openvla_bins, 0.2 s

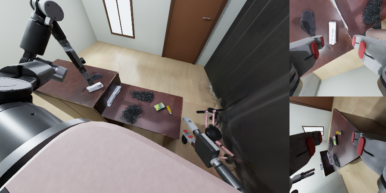R 301 213 707, -19 -42 89, 10 89 44, 106. L -435 -131 728, -1 58 82, 61 65 -45, 106. Base. Head 28 55. Camera 834, 0 -57 -82

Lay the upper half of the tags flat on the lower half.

done
